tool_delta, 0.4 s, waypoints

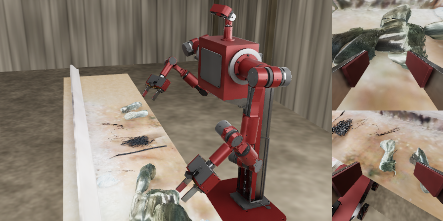R -110 730 2268, -53 70 -47, -67 -1 74, 92. L 62 778 1211, -69 70 -19, -26 0 97, 62. Camera 855, 0 34 94, 100 0 0

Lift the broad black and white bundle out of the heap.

R500500500 L469507535499499499498
